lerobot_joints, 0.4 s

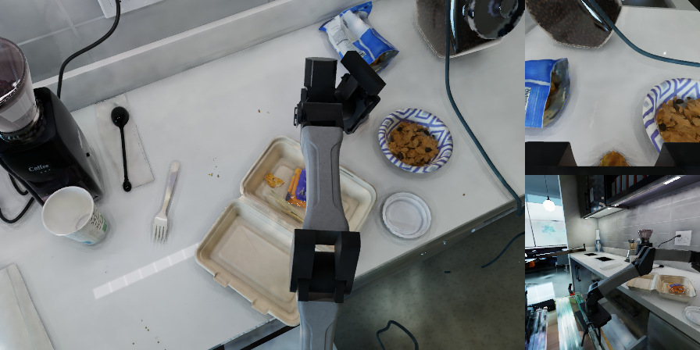R joints -30 153 146 -38 47 34, 486 -412 19, 5 -88 -47, -100 -6 1, 27. Camera 153 1 776, 37 -19 -91, -46 -89 0
{"j1.pos": -30.5, "j2.pos": 152.5, "j3.pos": 146.5, "j4.pos": -37.7, "j5.pos": 47.5, "j6.pos": 34.1, "grip.pos": 36}

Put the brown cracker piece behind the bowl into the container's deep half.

{"j1.pos": -30.7, "j2.pos": 141.5, "j3.pos": 142.6, "j4.pos": -40.5, "j5.pos": 36.1, "j6.pos": 22.1, "grip.pos": 30}
